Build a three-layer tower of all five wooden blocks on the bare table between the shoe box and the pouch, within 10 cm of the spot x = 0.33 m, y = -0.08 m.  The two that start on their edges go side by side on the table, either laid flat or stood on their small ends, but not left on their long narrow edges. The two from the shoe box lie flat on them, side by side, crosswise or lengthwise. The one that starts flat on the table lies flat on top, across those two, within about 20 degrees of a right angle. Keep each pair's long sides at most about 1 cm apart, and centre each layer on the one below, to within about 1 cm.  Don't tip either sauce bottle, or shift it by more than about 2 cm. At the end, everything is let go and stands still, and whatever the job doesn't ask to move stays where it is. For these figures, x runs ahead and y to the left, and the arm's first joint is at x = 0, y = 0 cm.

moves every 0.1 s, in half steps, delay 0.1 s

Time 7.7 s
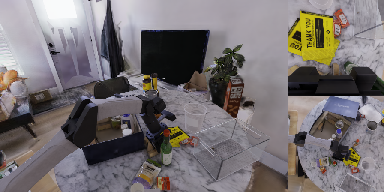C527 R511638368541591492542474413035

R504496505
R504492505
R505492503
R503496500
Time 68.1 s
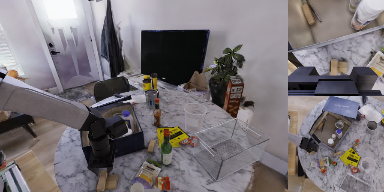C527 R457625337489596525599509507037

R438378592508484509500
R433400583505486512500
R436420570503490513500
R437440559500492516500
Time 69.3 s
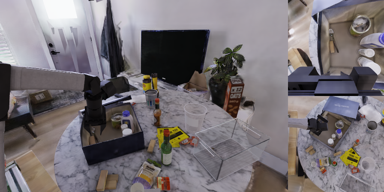C527 R442611370474592528594518529037

R471528562505492509500
R469530564506494508500
R475526567508494506500
R474530573511492507500
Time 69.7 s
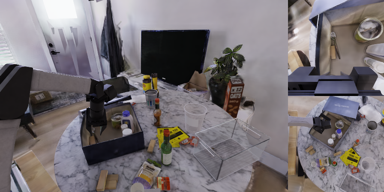C527 R438618378468591527592522533037

R474528566508494506500
R472522554507494505500
R476514546507496505500
R477508542507498502500
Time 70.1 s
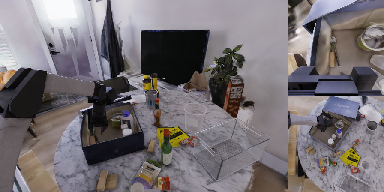C527 R435624385464589527589524537037

R479508538505498503500
R480506532
R480504532
R480504529504498502500
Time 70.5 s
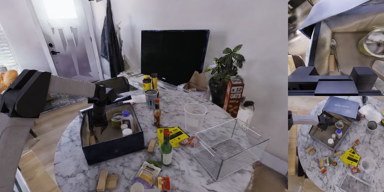C527 R434626388463589527589525539037

R480504529
R482504528
R483500524
R486498521
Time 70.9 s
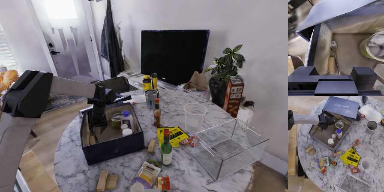C527 R433628389463589527588525540037

R488494517
R490494516
R489494514
R489494514
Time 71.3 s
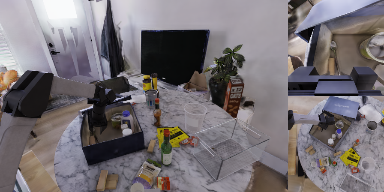C527 R432628390463588528588525540037

R490494513
R492496509
R497500503
hold
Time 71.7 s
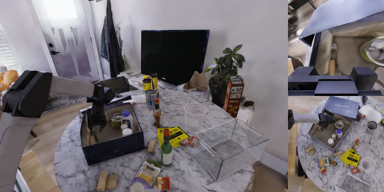C527 R431627392462588529588525540037

hold
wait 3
R499518498
R496532498
R495540497
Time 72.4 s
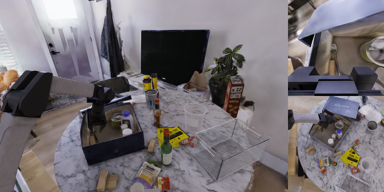C527 R431628393463588530588524540037

R491542489
R489540486
R489536486
R487532487
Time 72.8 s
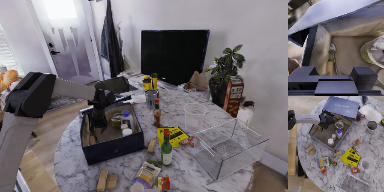C527 R431632393463588530589524540037

R487532487
R486530486
R487532485
R487526485
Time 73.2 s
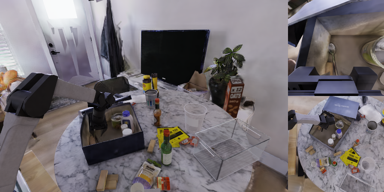C527 R431635393463588531589523540037

R490520485
R490516485
R490514485
R489514483495498504500
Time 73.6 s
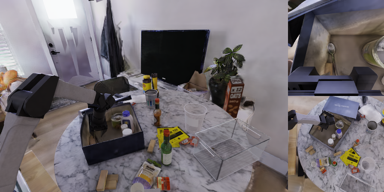C527 R431636393463588531589523540037

R489514483495498504500
R490510485495498504500
R494506489
R496502495
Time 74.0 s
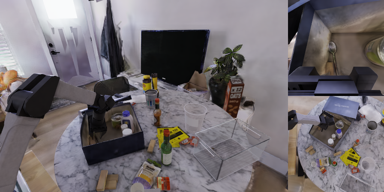C527 R430637392462588529588525540037

R497500497
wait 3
R502502499
R502506499
R502508499
R502512499
R500514500
R508514491
R517514483
R532514469
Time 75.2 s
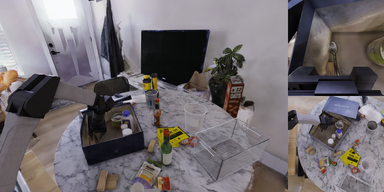C527 R429638391461587529588526540037

R546512455
R556510442496500495500
R568508429492502491500
R571508426490502488500
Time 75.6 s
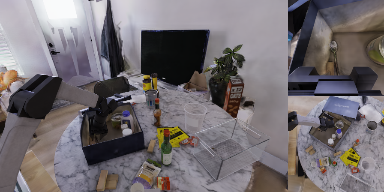C527 R431638389455583533586530542037

R571508429487500485500
R558482442489500483500
R548458451488498482500
R528444477490498482500
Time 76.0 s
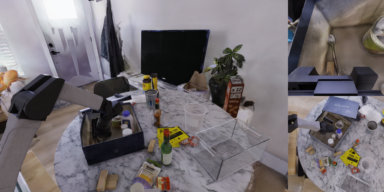C527 R436638383455584531586530541037

R509430505493500485500
R514408520499502486500
R523386528504502486500
R521402516505504488500
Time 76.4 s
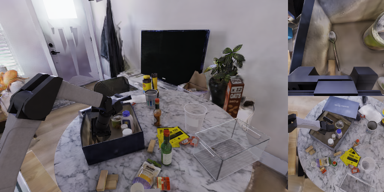C527 R436633383457586527586530541037

R519426505504504489500
R516450497502504490500
R516464497501504492500
R500500500500500500500
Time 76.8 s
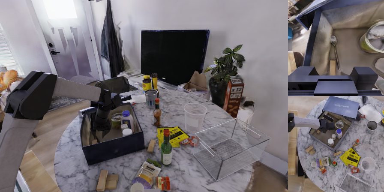C527 R437629384457586527586530542037

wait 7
R503498487506502498500
R505496478513506494500
R508492481513506494500
R519468495522506489500
